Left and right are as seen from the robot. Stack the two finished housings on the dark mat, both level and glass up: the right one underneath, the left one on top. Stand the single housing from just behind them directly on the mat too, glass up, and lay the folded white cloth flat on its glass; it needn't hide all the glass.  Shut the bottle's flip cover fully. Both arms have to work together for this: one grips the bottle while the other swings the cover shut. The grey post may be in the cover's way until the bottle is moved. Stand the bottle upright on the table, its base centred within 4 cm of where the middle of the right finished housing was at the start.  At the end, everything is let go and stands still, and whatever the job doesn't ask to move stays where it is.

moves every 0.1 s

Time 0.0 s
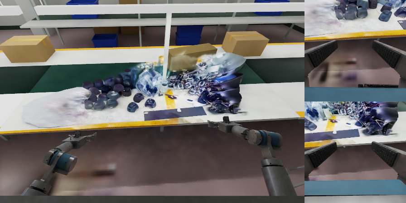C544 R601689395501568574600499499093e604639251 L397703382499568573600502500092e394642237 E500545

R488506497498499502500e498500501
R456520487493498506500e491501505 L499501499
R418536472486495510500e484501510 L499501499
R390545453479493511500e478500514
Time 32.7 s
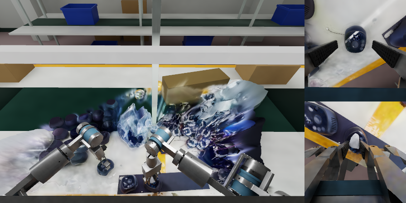C544 R501716316500600499585501552030e569625279 L429719340500600500577500437091e392632272 E500545

R500503500 L499512500
R500504500 L499514500500501500500
R500504500 L500514499
R500503500 L500514499
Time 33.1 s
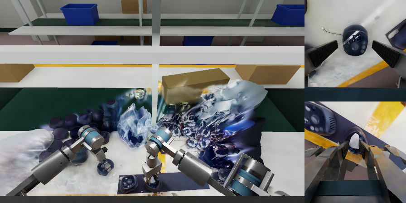C544 R501717316500600500586500552030e569625279 L429725340500600500577500436091e393632271 E500545

R500503500 L500514499
R500504500 L500512500
R500504500 L500509500
R499505500 L500506500
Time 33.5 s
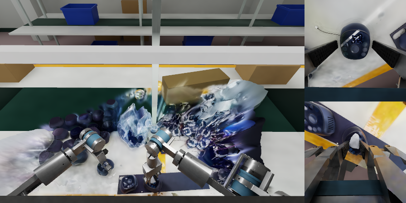C544 R502719317500600500586500552030e569626279 L429730339500600500577500436091e393632271 E500545

R499503500500500500535 L500503500500501500477
R500501500500500500535 L500501500500501500477
R500500500500500500526 L500500500500500500484
R500500500500500500507 L500500499500500500487
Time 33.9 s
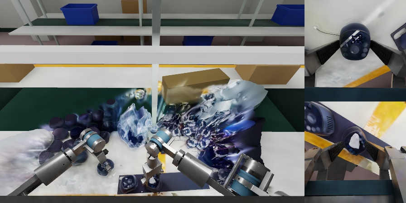C544 R502720317500600499586500552062e569626279 L429730339500600500577500436082e393632271 E500545

L500500499500500500487
L500500500500500500487
hold
R500497500 L500494500
R500494500 L500488500
R500493500 L500486500
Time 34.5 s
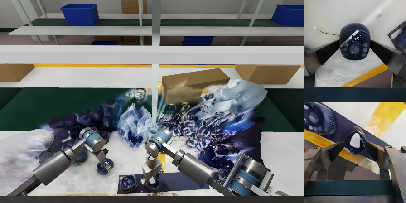C544 R501718316500600499585500552063e569626279 L429727339500600500576500435082e393632271 E500545

R500493500 L499487500
R500493500 L500487500
R500493500 L500486500
R500493500 L500486500
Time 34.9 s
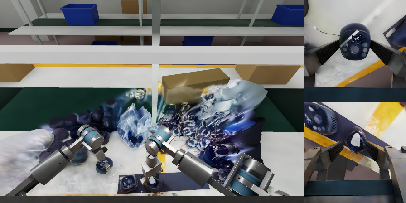C544 R501715316500600499585500552063e569625279 L429722339500600500576500435082e392632271 E500545

R500496500 L500492500
hold
hold
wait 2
R499500506501500501500e501500500
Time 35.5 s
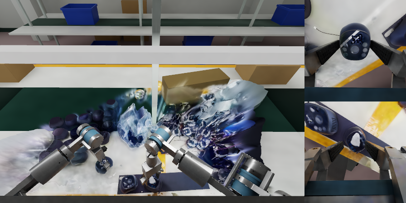C544 R501714316500600500585500552063e569625279 L429720339500600500576500435082e392632271 E500545

R496502520504500504500e506502501
R493503538508501508500e513503502
R494502555511501511500e519504503
R497498568514500512500e523505503
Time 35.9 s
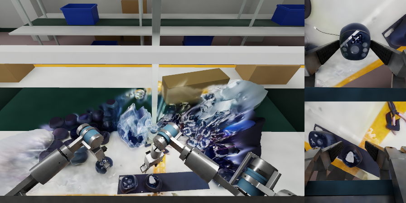C544 R498715332489599510585504552063e574626280 L429720339500600500576500435082e392632271 E500545

R502492577517501512500e525505502
R508485582519502512500e527505502
R514479580520501510500e527504501
R519475573519501508500e525503500
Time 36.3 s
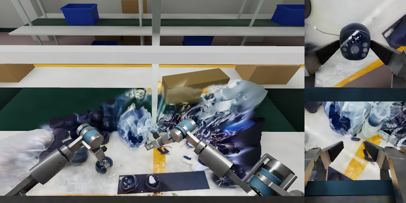C544 R501707370471587540585504553063e585628281 L429720339500600500576500435082e392632271 E500545

R520474562517501506500e522502500
R519478547513501504500e517501500
R512486527508501502500e510501499
R505496509503501501500e504501499
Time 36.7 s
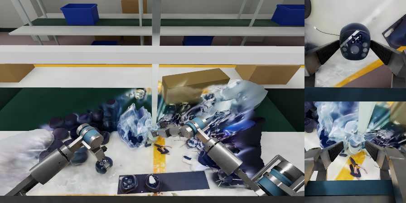C544 R508699388467577555586500552063e592628282 L429720339500600500576500435082e392632271 E500545

hold
hold
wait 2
L512499494500505500490e504501499
L544494476499516500490e516504498
